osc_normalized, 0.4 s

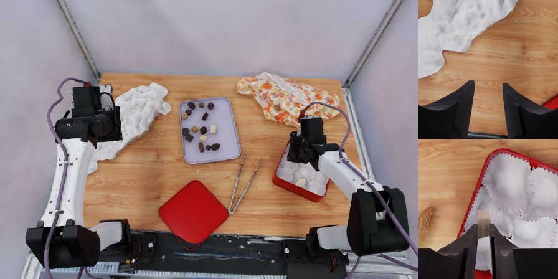R 314 -254 82, 59 6 -81, -4 -99 -11, 14. L 288 335 240, 63 7 -77, 12 -99 0, 32. Camera -168 14 976, 51 3 -86, 4 -100 -1

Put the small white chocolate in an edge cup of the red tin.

[-0.004, -0.002, -0.024, 0.007, 0.002, 0.005, 1.00, 0.000, 0.000, 0.000, 0.000, 0.000, 0.000, 0.28]
